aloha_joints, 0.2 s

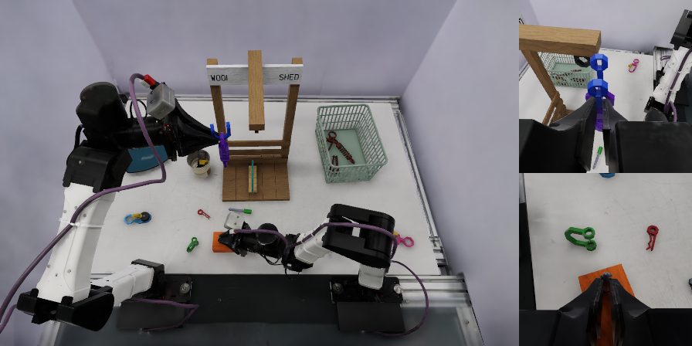R joints 72 106 31 60 0 -1, 137 116 62, 30 92 -25, 95 -31 1, 5. L joints -12 65 87 -28 67 6, 213 103 461, 18 -98 -4, -98 -18 0, 6. Camera -165 14 956, 51 -1 -86, 0 -100 1
[-0.216, 1.130, 1.510, -0.484, 1.174, 0.096, 0.07, 1.249, 1.849, 0.546, 1.054, -0.003, -0.010, 0.06]

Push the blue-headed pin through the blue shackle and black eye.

[-0.216, 1.130, 1.510, -0.484, 1.174, 0.096, 0.00, 1.246, 1.756, 0.560, 0.952, -0.007, -0.004, 0.00]
